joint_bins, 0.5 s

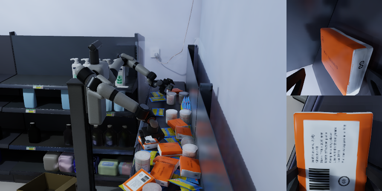R joints 33 123 28 -93 31 -40 -72, 383 -415 23, -14 25 -96, 90 43 -2, 82. L joints 52 122 60 -122 58 56 17, 496 421 53, 69 49 -54, -42 -34 -84, 90. Camera 473 -1756 788, -9 94 -34, 100 9 0

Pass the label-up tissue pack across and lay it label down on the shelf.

84 118 104 119 138 128 103 117 96 101 126 97 112 155 103 254
